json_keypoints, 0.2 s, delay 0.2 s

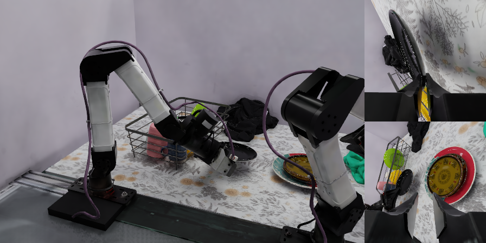R 253 -338 181, 83 49 -26, 15 -65 -75, 26. L 254 26 67, 64 -47 -61, -49 36 -80, 6. Camera -684 -224 579, 86 35 -38, 37 -93 0
{"right": {"points": [153.1, -396.8, 212.5, 249.5, -323.0, 198.1, 256.2, -353.0, 163.7]}, "left": {"points": [176.9, 82.3, 139.6, 247.9, 30.7, 56.7, 260.3, 21.4, 77.0]}}

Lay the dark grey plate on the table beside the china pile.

{"right": {"points": [153.1, -396.7, 212.6, 249.5, -323.1, 198.0, 256.2, -353.0, 163.6]}, "left": {"points": [174.7, 84.9, 108.7, 249.3, 30.8, 31.2, 258.3, 23.5, 47.5]}}
